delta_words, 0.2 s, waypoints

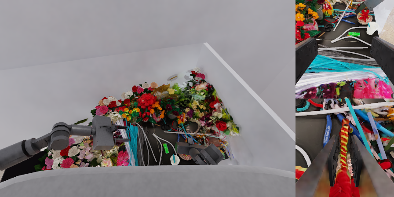R 235 899 371, 5 80 60, 99 4 -13, 12. L -135 716 350, 76 61 22, 27 0 -96, 68. Base. Camera 970, -1 77 64, 100 2 0

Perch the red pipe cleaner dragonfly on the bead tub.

R left 1 down 1 tipaway 0 close 7 L right 0 tipaway 0 B500500500
